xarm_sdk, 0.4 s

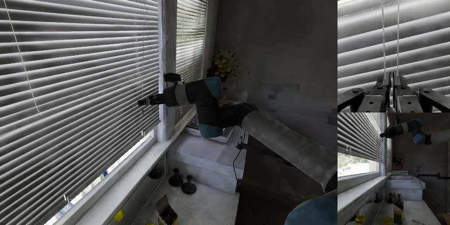R 635 -85 628, 93 18 -30, 11 -96 -25, 3. Camera 193 433 881, 48 -78 -40, -85 -53 0
arm.set_servo_cartesian([635.1, -84.8, 628.0, -140.3, -66.7, -31.0])
arm.set_gripper_position(31)

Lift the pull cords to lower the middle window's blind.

arm.set_servo_cartesian([639.5, -109.4, 641.0, -145.6, -67.6, -25.9])
arm.set_gripper_position(4)
